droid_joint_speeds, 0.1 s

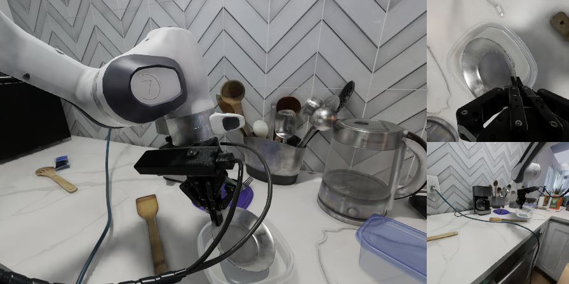R joints -6 4 -15 -120 -12 129 -20, 531 -245 90, 2 -21 -98, -9 97 -21, 3. Camera 247 -427 382, 78 51 -36, 53 -84 -3

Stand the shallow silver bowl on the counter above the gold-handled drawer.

[0.00, -0.05, 0.02, -0.02, -0.12, 0.01, 0.09, 1.00]
